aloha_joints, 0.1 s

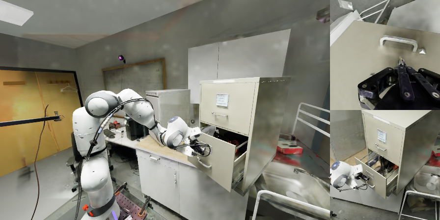R joints -27 1 -15 -139 -15 177 -6, 481 -403 281, 44 -41 -80, 40 89 -23, 0. Camera -200 -558 756, 82 53 -23, 54 -84 -5
[-0.469, 0.017, -0.261, -2.421, -0.265, 3.083, -0.108, 0.00]

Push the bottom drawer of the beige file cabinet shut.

[-0.492, 0.214, -0.176, -2.153, -0.064, 3.017, -0.243, 0.00]
